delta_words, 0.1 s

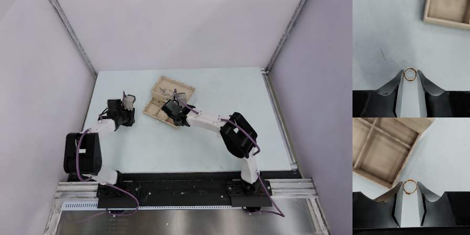R 5 899 522, 5 76 65, 99 -10 3, 21. L -274 915 535, 21 74 63, 95 -1 -31, 20. Camera 972, -3 86 51, 100 3 0

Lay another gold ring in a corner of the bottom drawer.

R left 46 up 21 away 28 tipaway 6 cw 4 tipleft 5 close 21 L right 46 up 35 away 47 tipaway 5 cw 11 tipright 1 close 20
